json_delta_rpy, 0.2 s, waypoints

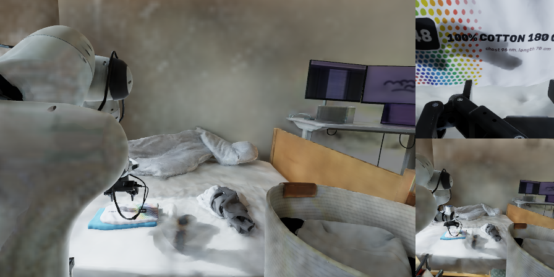R 531 487 69, 23 19 -95, -63 78 0, 88. Camera -76 -296 562, 86 47 -18, 49 -87 6

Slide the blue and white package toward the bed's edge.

{"arm": {"position": {"x": 9.7, "y": 5.5, "z": 1.2}, "rotation": {"roll": -0.3, "pitch": -0.1, "yaw": 0.7}}}
